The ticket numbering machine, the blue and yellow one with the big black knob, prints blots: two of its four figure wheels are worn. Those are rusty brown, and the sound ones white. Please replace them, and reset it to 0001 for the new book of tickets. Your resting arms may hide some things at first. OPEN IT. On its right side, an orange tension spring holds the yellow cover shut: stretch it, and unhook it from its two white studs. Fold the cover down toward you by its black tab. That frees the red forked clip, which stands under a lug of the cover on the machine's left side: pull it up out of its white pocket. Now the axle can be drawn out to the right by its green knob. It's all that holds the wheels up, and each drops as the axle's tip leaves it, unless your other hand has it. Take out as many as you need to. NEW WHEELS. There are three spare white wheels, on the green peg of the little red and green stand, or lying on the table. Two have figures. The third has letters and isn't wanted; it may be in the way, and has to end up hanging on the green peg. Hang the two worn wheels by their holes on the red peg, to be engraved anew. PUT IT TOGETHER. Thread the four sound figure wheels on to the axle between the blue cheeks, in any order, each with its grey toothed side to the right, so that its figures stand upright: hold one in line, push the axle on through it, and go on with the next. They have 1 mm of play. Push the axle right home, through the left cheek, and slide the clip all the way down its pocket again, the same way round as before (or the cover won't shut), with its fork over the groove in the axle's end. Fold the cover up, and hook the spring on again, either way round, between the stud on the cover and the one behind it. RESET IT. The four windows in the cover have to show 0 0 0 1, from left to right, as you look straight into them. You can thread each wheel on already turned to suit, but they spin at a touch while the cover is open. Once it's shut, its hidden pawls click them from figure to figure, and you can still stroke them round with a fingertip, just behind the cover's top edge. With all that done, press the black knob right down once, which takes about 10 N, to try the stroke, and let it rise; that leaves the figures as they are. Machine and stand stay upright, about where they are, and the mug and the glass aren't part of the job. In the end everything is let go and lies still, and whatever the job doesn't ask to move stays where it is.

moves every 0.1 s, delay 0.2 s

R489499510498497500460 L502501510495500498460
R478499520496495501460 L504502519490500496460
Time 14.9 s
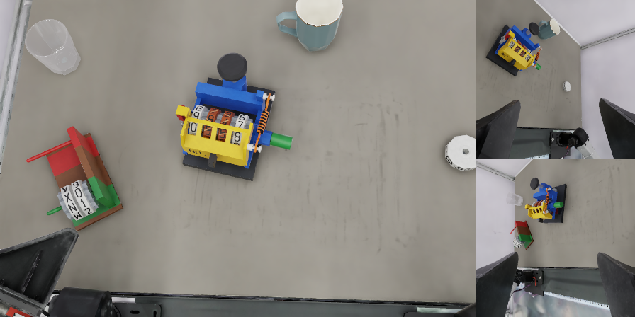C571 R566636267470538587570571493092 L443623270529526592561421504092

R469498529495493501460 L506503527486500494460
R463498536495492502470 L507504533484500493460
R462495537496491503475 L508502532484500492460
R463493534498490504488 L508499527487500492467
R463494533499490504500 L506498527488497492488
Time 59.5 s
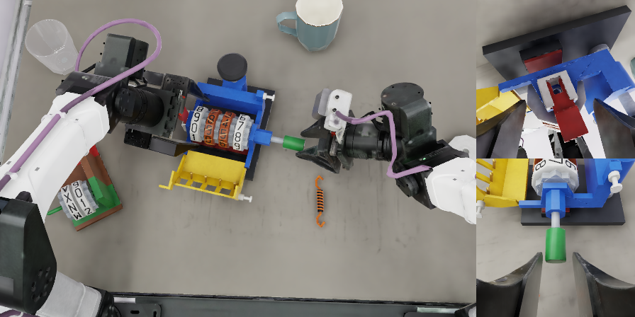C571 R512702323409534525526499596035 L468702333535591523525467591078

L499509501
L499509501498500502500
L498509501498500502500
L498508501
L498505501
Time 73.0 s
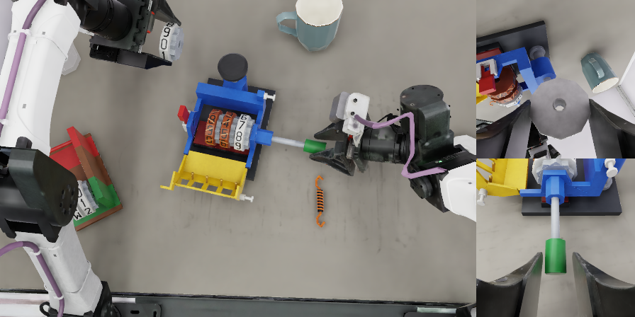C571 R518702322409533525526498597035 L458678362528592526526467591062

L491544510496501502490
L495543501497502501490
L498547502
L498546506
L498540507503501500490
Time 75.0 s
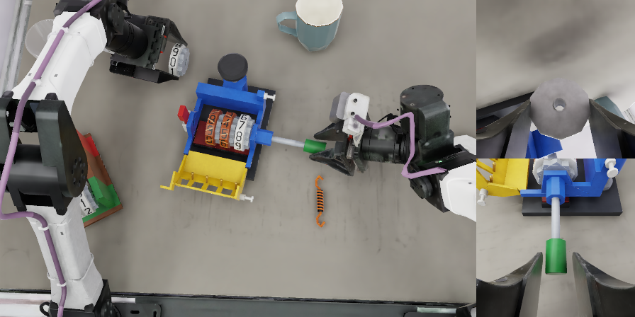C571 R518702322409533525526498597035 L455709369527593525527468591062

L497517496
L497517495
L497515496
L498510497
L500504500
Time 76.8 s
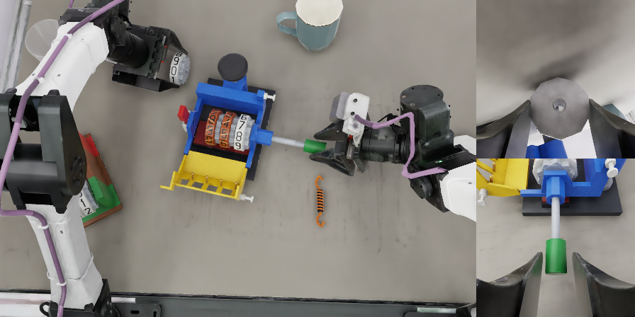C571 R518702322409533525526498597035 L454716368528593524526468591062

L498503500501500501517
L498503500501500501517
L498503500501500501515
hold
L501496501
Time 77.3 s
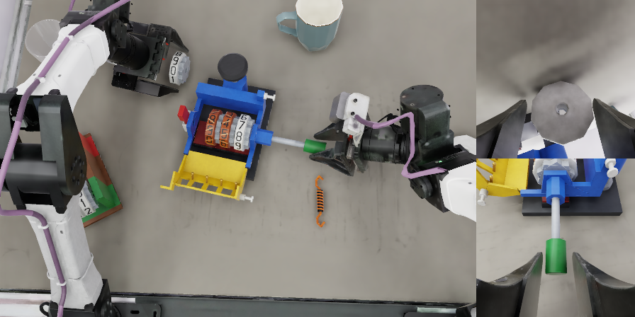C571 R518702322409533525526498597035 L454718367527593525527468591078

L501496500
L501497499
L500484495
L499471491
L498455489
L498440488
L500425491
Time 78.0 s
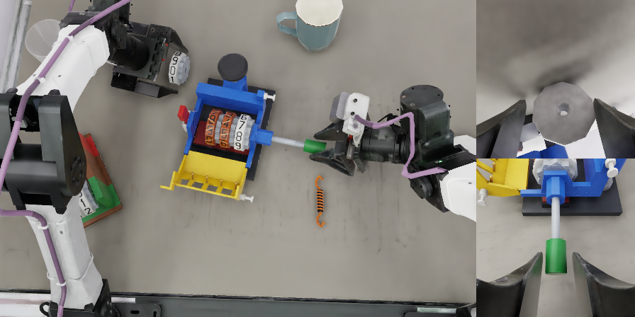C571 R518702322409533525526499597035 L454716366526593524527469591078

L501416494
L504415489
L505418482
L511440466497498503500
L516460455497496506500
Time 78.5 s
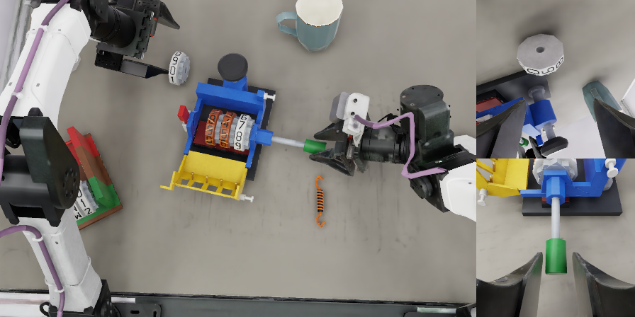C571 R518702322409533525526499597035 L454690367527592528527465589078

L521476448497495508500
L523485447499495508500
L520491454500493509500
L516495459501491509500
L517495463503491509500
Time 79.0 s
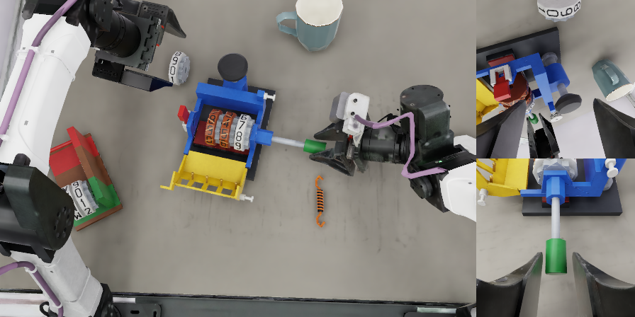C571 R518702322409533525526499597035 L461681348519595526530469590078

L516495466504491509500
L514494469505491508500
L509493478505491507500
L506499484504492506500
L503503488503492505500
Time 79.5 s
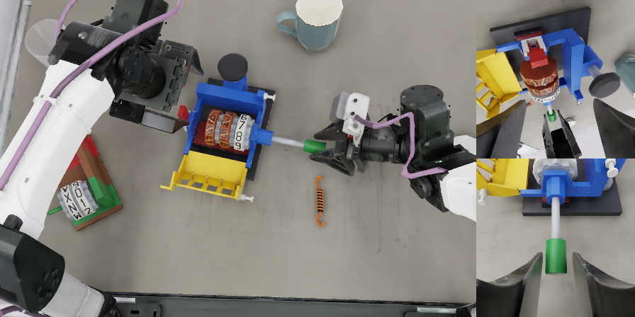C571 R518702322409533525526499597035 L468680333508595529529470591078

L503507488502493504500
L503505490502494503500
L503501493503495502500
L502499494504496502500
L502499494503496502500
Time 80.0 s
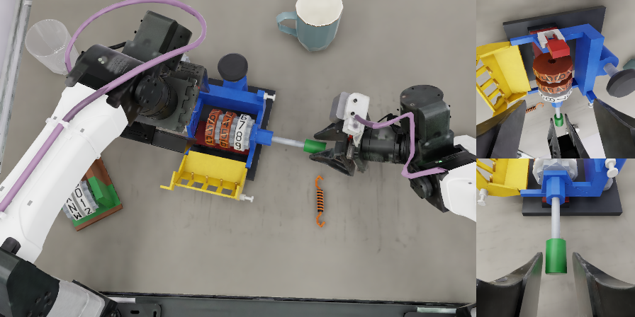C571 R518702322409533525526499597035 L469683328502596529527471592078

L503500493503497502500
L503500494503497501500
L501500495502497501500
L500498498502497501500
L500496500502497501500
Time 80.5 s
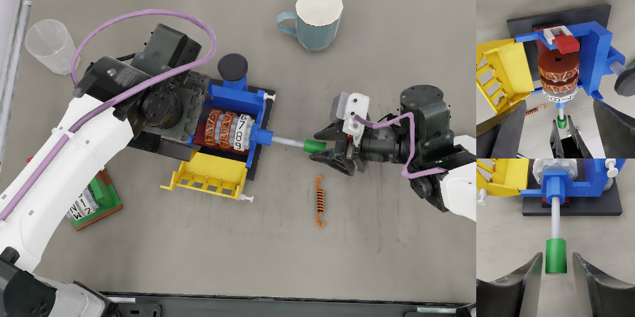C571 R518702322409533525526499597035 L471685326500595530527471592078

L500496500502497501500
L500496499502498501500
L500496499
L500496499
L499496500
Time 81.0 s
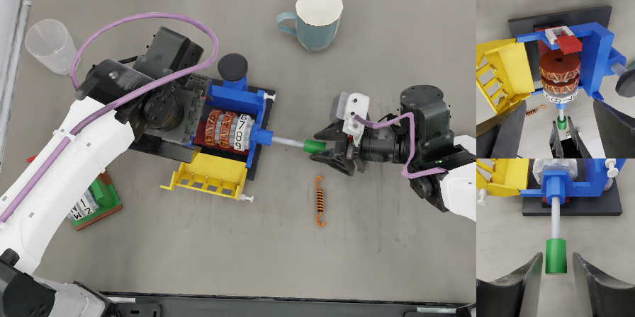C571 R518702322409533525526499597035 L471685326499595531526470592078

L499498500
hold
hold
hold
L502511503
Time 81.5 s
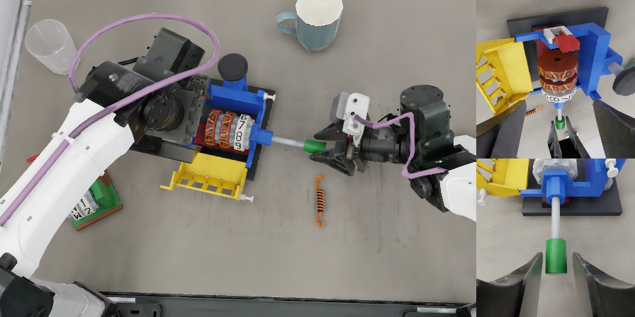C571 R518702322409533525526499597035 L471684326498594533524469592078

L504523506500500501500
L506535510
L506540512
L507536514
L506533514
L505528513
L504526512
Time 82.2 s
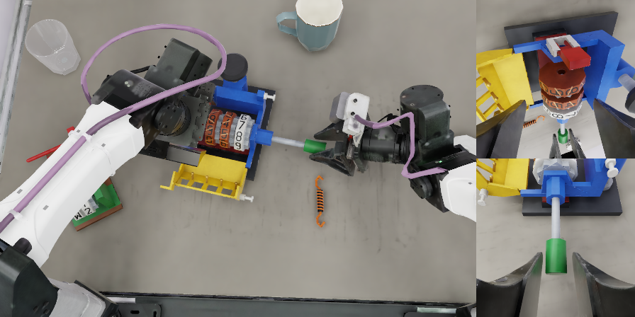C571 R518702322409533525526499597035 L472694328498594533525469592078

L503525510
L502522508
L500521507
L500520506
L499521506
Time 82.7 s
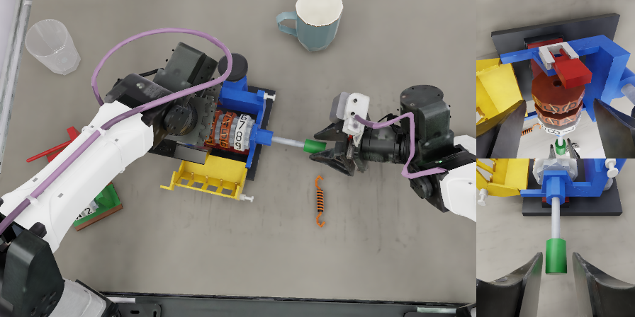C571 R518702322409533525526499597035 L473698330498594534524467591078

L499522505498500502500
L498521505497500502500
L498518504498500502500
L497515502
L497513502
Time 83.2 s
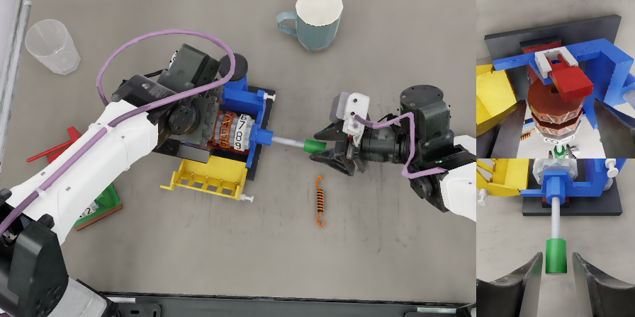C571 R518702322409533525526499597035 L474701331498594534524467591078

L497513501
L497512501
L497511501
L498508501
L499504500
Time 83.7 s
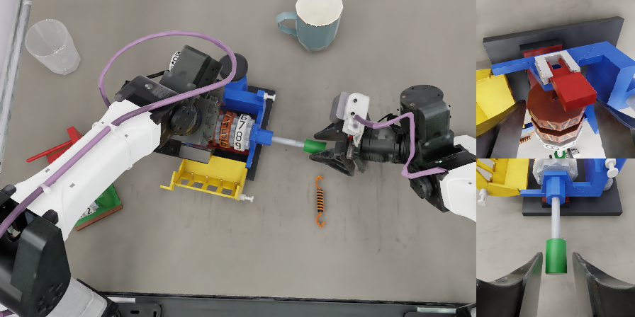C571 R518702322409533525526499597035 L474704332497594533525468592078

hold
hold
hold
hold
R500500500500500500495 L499499500500500500491
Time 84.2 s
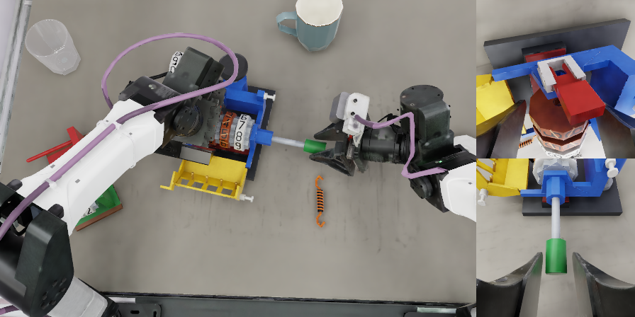C571 R518702322409533525526499597035 L474705332497594533525469592078

R500500501500500500495 L499499500500500500491
R500500500500500500493 L499499500500500500482
R499500500500500500493 L500499500500500500482
R499500500500500500493 L500499500500500500482
R500500501500500500493 L500499500500500500482
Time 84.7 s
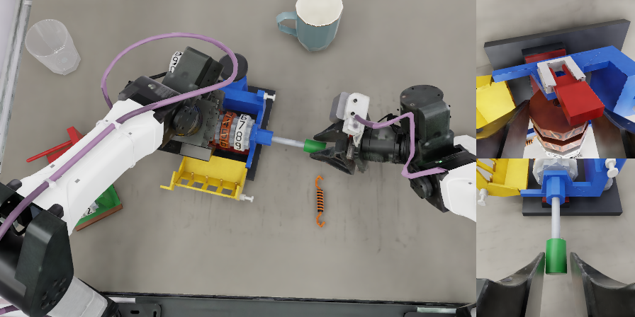C571 R518702322409533525526499597027 L474705332497594533526469592063

R500500501500500500493 L500499500500500500491
R500500502500500499493 L500499500500500500491
R500500501500500499495 L500499500500500500491
R500500502500501499495
R500500502500501499506 L496498501
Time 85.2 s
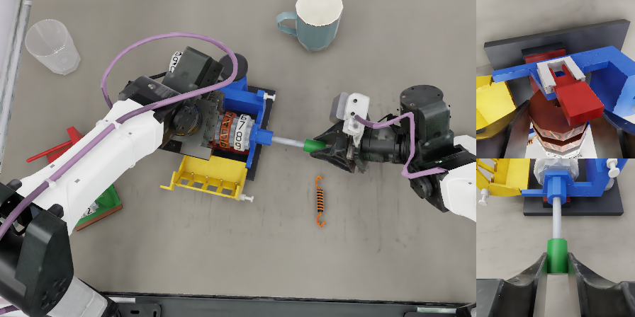C571 R518702321409533524525499597022 L474705332497594533526469592063

L492497502
L484497504
L477497506
L480497504
R500500502 L488497502
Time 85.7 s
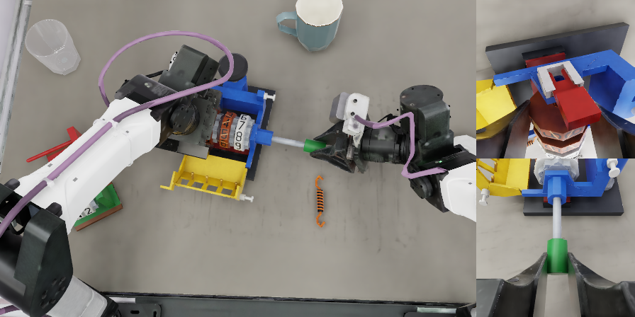C571 R517702321409533524525499597022 L471705333497595532526470592063

R500499502 L499495500
R500499502 L502494500
R500499502 L502482500
R500499502 L502471500
R500498502 L501457498
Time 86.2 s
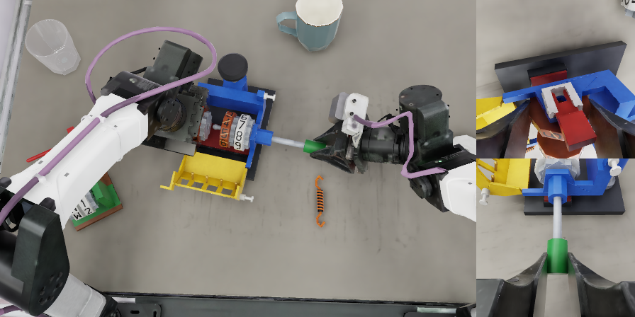C571 R517702321409533524526500597022 L467705333496595531525471592063

R500498502 L501446498
R500498502 L501446498
R504498501 L499448494
R508499500 L498451490
R511499498 L498450488
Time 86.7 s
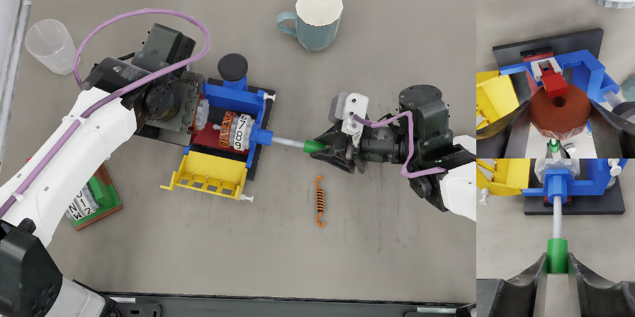C571 R517702321409534524526500597022 L467690334498594534525467591063

R511499498 L499461489
R514500497 L487469485498496501490
R518500496 L474478480498493501490
R520500495 L469480481498491501490
R520501495 L462483483500489501490
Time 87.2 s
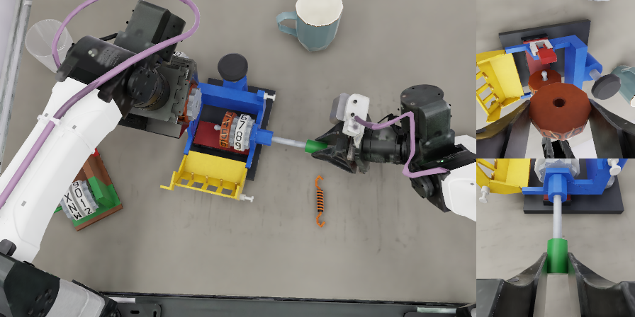C571 R518702321409534524525497597022 L465678330496595532525470592063

R518500495 L458493483499487501490
R516501495 L455503482498487502490
R514501495 L467506486497490501490
R514500495498501502500 L468504487498490501490
R514500495498501502500 L467503487499490501490
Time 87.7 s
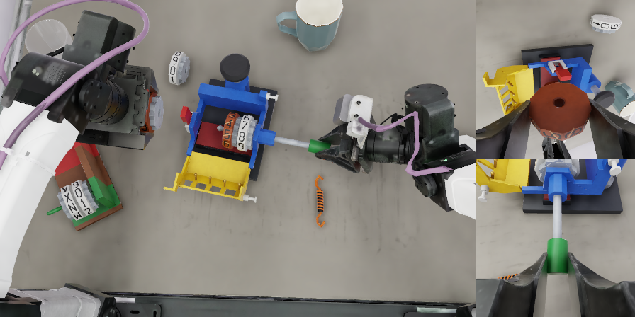C571 R520702321409534524524497597022 L448674325490594532511469594063

R514501495498501502500 L460505484498488501490
R514500495498501502500 L468503488499491501490
R514500495498501502500 L469502489499492501490
R514501495498501502500 L468505487499492502490
R514500495498501502500 L460506485498490502490
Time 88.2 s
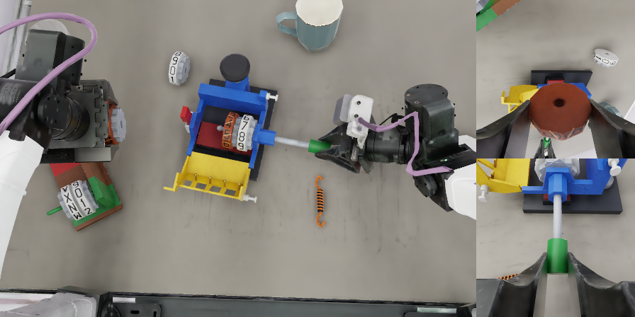C571 R520702321409534524524497597022 L435675321485594530498469595063

R514501495498501502500 L468504489499492501490
R514501495498501502514 L470502490500492501490
R514500495498501502514 L469504489499493501490
R512501494498500502511 L462506487499491501490
R502504490498498501500 L469503492500492500490
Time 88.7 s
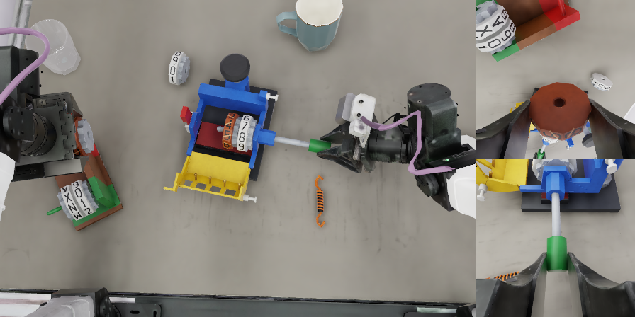C571 R523701322410534527527497596035 L422677316480594526487471595063

R497505492498497501500 L471503492501493500490
R496504493498497501500 L471503493501494500490
R496502496 L464504491501491500490
R497502498 L472502494501493500490
R498502499 L473503495501494499490
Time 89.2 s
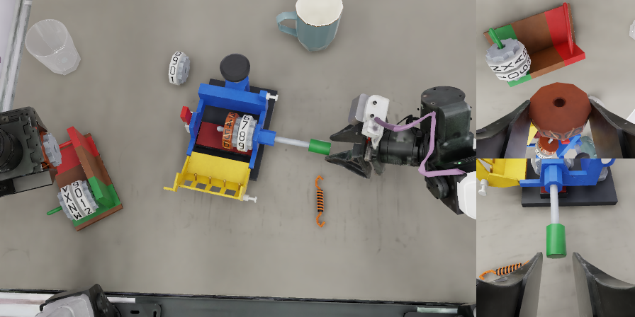C571 R524701320409533526527498596035 L407678310474594522473471592063

R499503500 L471503495502494499490
R499502500 L463504492502492499490
R499502500 L470504495501494500490
L477515499501496499490
L482524502501498499490
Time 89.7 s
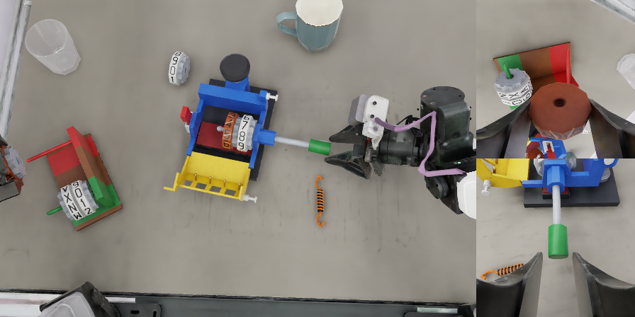C571 R524701320409533525526499597035 L392678305469593518461471587063

L481529501501497498490
L484527504
L489523509503500500490
L495521511503502500490
L496518511503502499490
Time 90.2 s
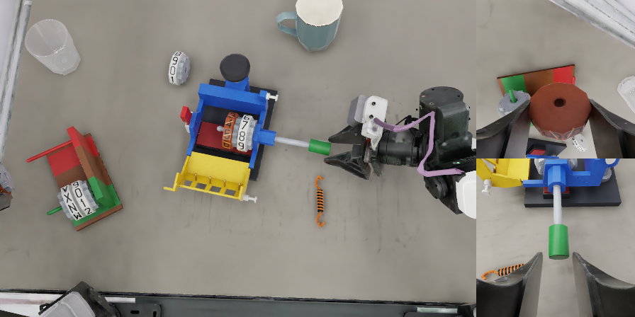C571 R524701320409533525526499597035 L387687303469594515457472586063

L496514510503501499490
L497512510503501499490
L497512508
L498513507
L498513507
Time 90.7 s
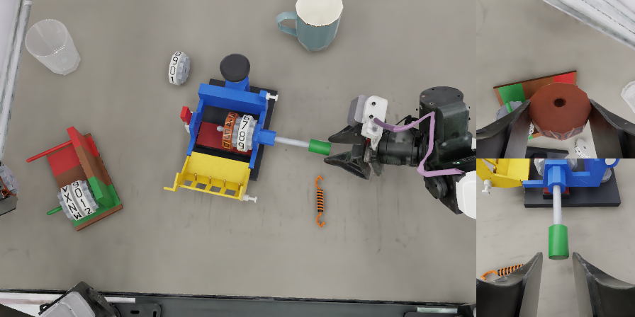C571 R524701320409533525526499597035 L387692303468593516459471586063

L498510507
L498507507
L498505507
L499505507
L500505506
